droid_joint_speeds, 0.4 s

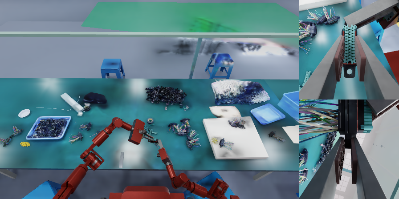R joints 131 -80 -151 -109 -25 65 -50, 479 -83 197, 96 28 -9, 0 32 95, 7. L joints -147 -96 136 -59 -79 72 59, 494 -23 216, -10 -80 -59, -98 18 -7, 12. Camera -60 -13 1259, 67 1 -74, 1 -100 0

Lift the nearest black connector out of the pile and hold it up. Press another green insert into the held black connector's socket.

[0.00, 0.00, 0.00, 0.00, 0.00, 0.00, 0.00, 1.00, -0.01, -0.01, -0.01, 0.05, -0.01, 0.01, 0.03, 0.72]
